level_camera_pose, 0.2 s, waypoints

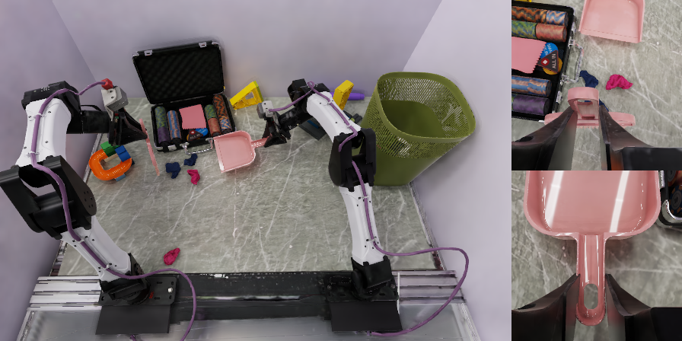R 49 768 582, -81 56 -17, -25 -7 97, 26. L -303 625 502, 83 42 36, 40 0 -92, 22. Camera 858, 2 86 52, 100 -2 0
R512692396419556483475493597026 L424656375583542536540500408022

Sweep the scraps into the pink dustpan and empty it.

R512692395418555482475495597000 L424656375583542536540500408000
